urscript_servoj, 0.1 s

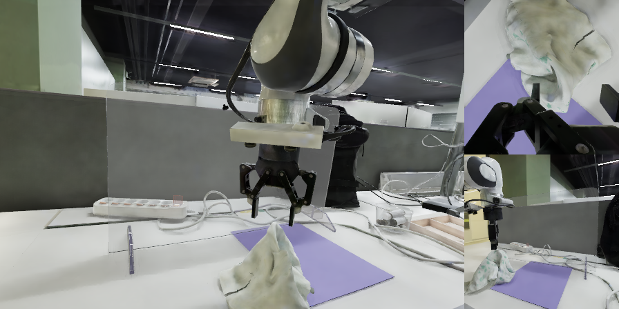R joints -5 1 15 -154 0 156 56, 412 74 149, 1 0 -100, 71 70 1, 68. Camera 53 317 310, 92 -39 -10, -38 -92 6
servoj([-0.0820, 0.0239, 0.2606, -2.6796, -0.0087, 2.7267, 0.9711])
rq_move(60)

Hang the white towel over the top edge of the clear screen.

servoj([-0.0798, 0.0787, 0.2513, -2.6761, -0.0438, 2.7733, 1.0092])
rq_move(62)
